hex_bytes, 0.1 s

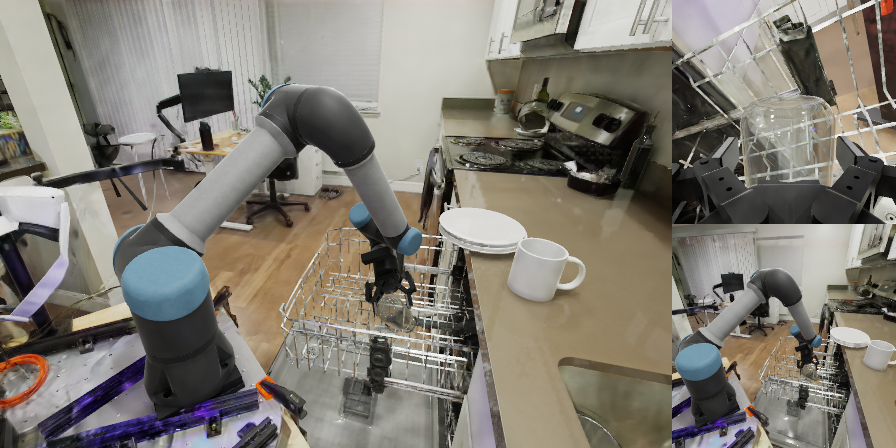R 159 611 701, 6 47 -88, -87 45 18, 85. Camera 405, 0 44 90, 100 0 0

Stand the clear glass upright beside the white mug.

7FB8007FE800800800000
